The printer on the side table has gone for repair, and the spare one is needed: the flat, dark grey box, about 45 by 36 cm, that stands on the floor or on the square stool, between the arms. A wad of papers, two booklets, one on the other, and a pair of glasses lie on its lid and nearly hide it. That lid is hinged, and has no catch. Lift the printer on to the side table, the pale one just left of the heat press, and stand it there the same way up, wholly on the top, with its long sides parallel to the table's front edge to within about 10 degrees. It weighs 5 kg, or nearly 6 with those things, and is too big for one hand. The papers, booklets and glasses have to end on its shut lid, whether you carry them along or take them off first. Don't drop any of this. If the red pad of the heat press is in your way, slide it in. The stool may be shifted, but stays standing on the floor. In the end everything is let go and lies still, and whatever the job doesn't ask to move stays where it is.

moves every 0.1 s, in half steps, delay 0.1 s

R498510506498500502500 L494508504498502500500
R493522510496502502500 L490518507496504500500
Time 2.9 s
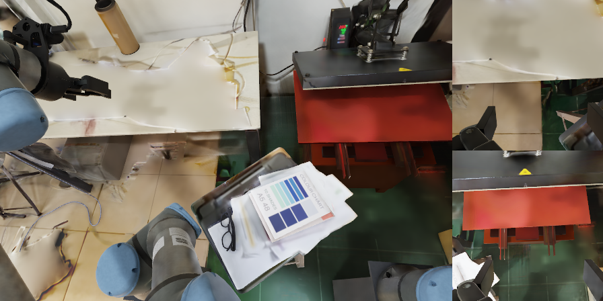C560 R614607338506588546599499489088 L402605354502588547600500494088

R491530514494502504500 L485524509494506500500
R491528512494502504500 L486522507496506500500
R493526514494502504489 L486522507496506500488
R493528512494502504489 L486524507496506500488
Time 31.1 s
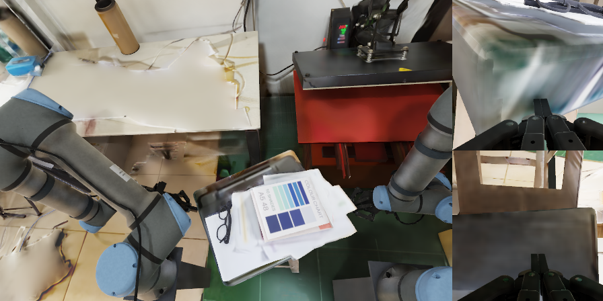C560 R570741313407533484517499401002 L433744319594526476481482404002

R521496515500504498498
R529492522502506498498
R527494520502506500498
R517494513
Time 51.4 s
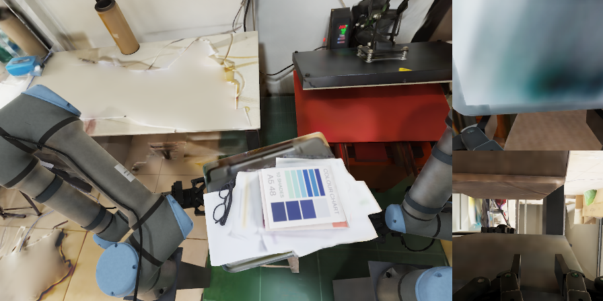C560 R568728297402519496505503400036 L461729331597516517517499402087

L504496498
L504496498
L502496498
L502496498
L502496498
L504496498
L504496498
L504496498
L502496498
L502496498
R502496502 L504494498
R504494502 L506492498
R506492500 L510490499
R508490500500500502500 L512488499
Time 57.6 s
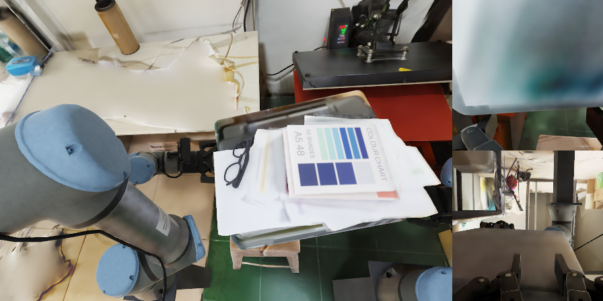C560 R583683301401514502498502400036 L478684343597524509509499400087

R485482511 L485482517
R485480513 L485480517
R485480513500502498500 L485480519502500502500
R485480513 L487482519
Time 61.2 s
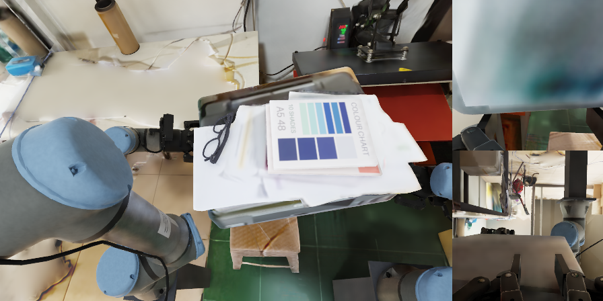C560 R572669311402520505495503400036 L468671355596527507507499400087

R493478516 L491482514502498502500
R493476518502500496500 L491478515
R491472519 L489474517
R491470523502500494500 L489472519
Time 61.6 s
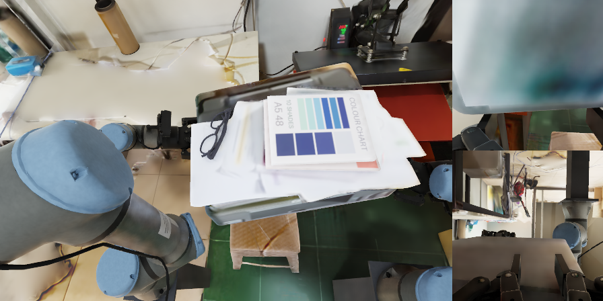C560 R571666313403522505495503400036 L467668357596528507508499400086

R491470523 L487474519502498502500
R490470525504500494500 L487474519
R489470523504500494500 L487474519500498504500
R488468525504500494500 L487472521
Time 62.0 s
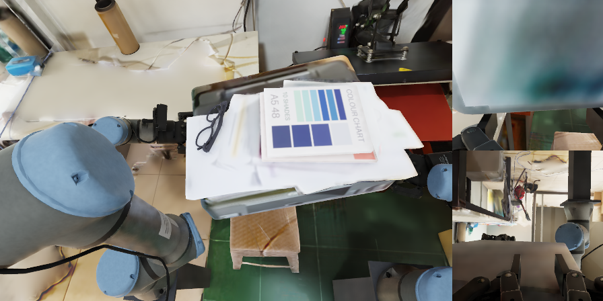C560 R569663316404526505496504400036 L464664360595529508508499400086

R488470525502500494500 L485472521
R486470527502498494500 L485474523
R484472527502500494500 L483476523502498502500
R489476521 L489484519
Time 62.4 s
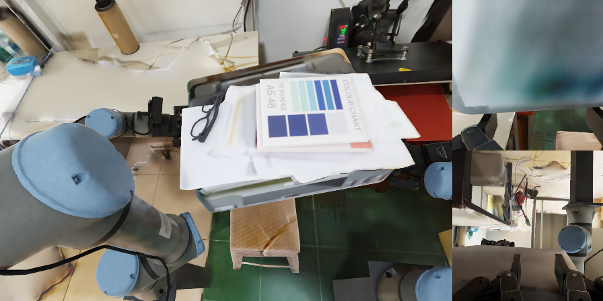C560 R567659320405530504497505400036 L462660363595530508509498400086

R489478521504500498500 L487484517
R487480521504498496500 L485484519502500502500
R485480523 L485484521
R485482521 L485488521
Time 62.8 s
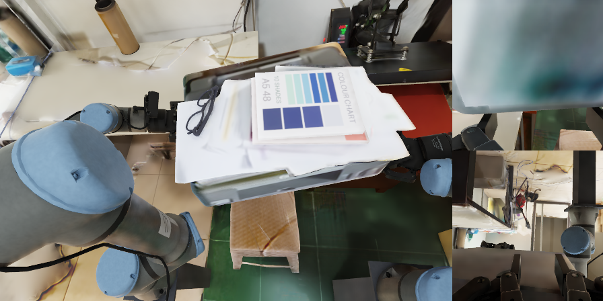C560 R564657324406533504497506400036 L459658366595531508509499400086

R483482523502500498500 L483488523
R483482523 L483488521502500502500
R483482523502500496500 L483488523
R481484523 L483490523500500504500
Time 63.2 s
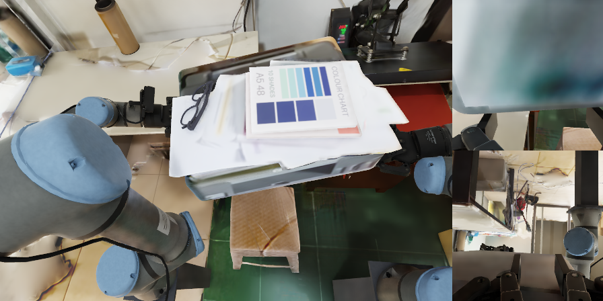C560 R562655327406535504498506400036 L456657370594532508509499400086

R481484523 L483490523
R481486523502500498500 L481492523
R481486523 L481494523
R479486523 L481494523
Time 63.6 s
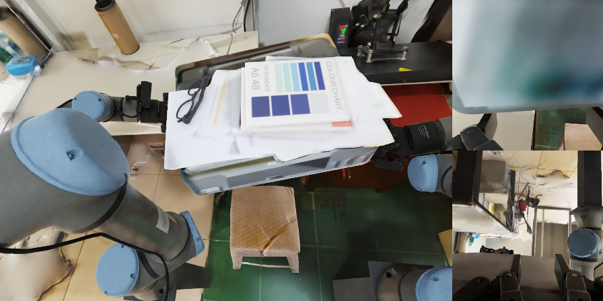C560 R559655330407537504498506400036 L453656373594533508509498400087

R479488521504502498500 L481494523502500502500
R477488523 L478494525
R477490523 L478494525
R477492521 L478496525500500502500
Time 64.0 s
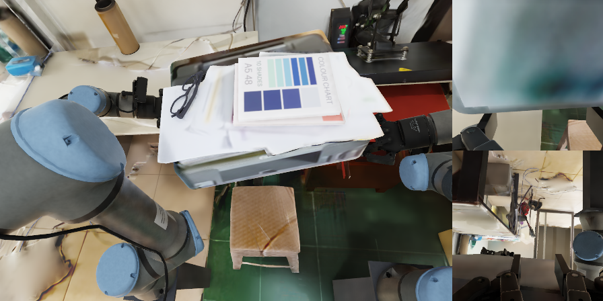C560 R555654334408539506497507400036 L450655377594534508509499400087

R477490523502500500500 L478496525
R477490523 L478498527
R475492523502500498500 L478498527502500502500
R475492521 L478498527
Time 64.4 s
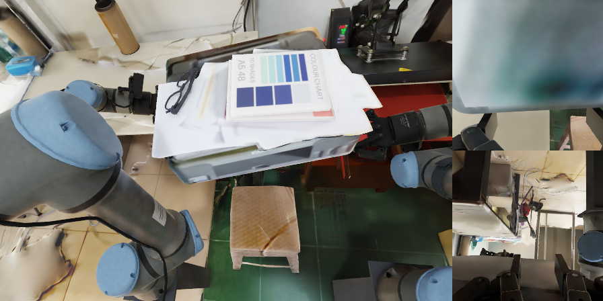C560 R551654337408539506497507400036 L446656381593535507508498400087

R473492520 L476498527502502502500
R483492515 L485496517
R483492515502502500500 L485496517
R481494517 L483498519502500502500
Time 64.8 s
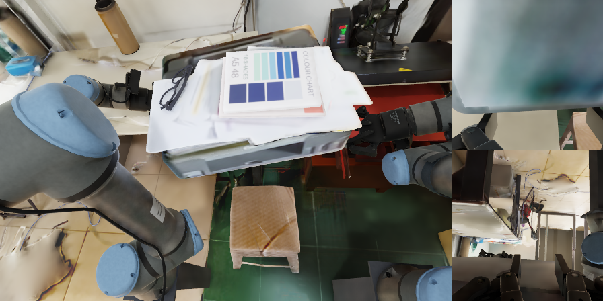C560 R547655340409540506496507400036 L442656385593536506507499400087

R473492520 L476500527
R481492517 L483498521
R481492515504500500500 L485498521500500502500
R479494517 L483498523
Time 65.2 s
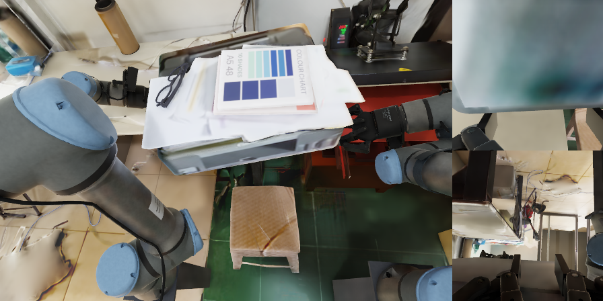C560 R544655343409541507495507400036 L439656388593537506507499400086

R473496520502502498500 L478500527500502502500
R479494517 L483498521
R479494517 L483500521
R479494517 L483500521502500502500
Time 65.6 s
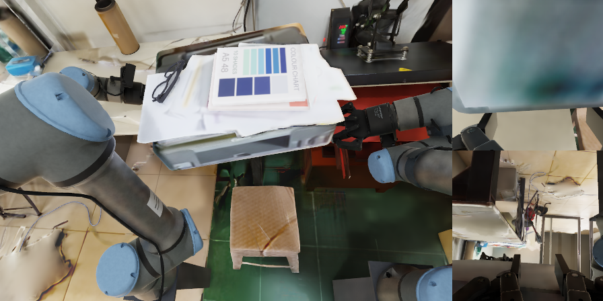C560 R540656346410542508494507400036 L436657392592538505506498400087

R475494521 L478502527
R479494517 L483500521502502502500
R477494517504502500500 L483500523
R477496517 L481500523500502502500
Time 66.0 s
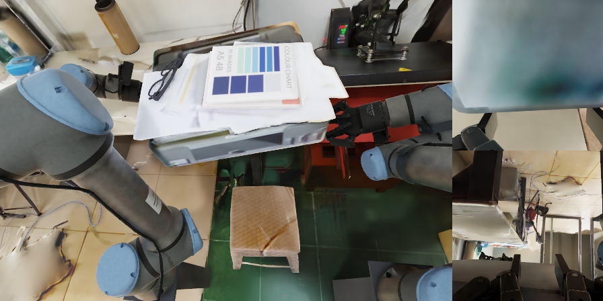C560 R537657349410542508494507400036 L432658396592539504505499400086

R473496518 L478502527
R479496517 L483500521
R477494517502502500500 L483500523502500502500
R477494519 L483500523
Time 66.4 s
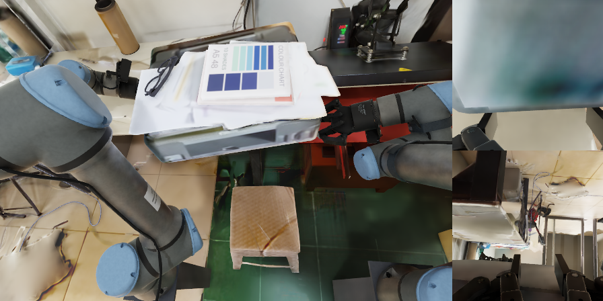C560 R533658351410543509493507401036 L429659399592540503504498400086

R473496520 L478502529502502502500
R479496517 L483500523
R479496517504500500500 L483500523502502502500
R477496517 L483502523502502502500
